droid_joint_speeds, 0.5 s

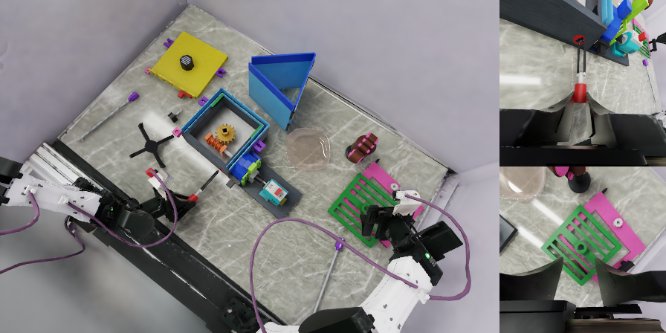R joints -23 118 88 -36 -38 -51, 460 -409 86, 54 45 -71, 62 -79 -2, 69. L joints -72 79 14 26 -45 -61, 181 64 49, 84 -31 -44, -7 -88 48, 24. Camera 201 -149 883, 20 15 -97, 58 -81 0

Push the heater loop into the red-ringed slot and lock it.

[0.00, 0.00, 0.00, 0.00, 0.00, 0.00, 0.19, 0.00, 0.08, 0.00, 0.08, 0.00, 0.00, 0.88]
